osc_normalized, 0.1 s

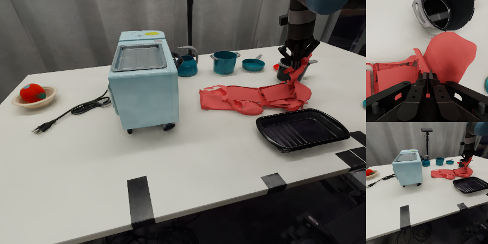R 616 -230 129, -3 -27 -96, -47 -85 25, 1. Camera 150 406 405, 73 -28 -63, -38 -92 -3

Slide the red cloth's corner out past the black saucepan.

[-0.017, -0.030, -0.007, 0.000, 0.000, 0.000, 1.00]
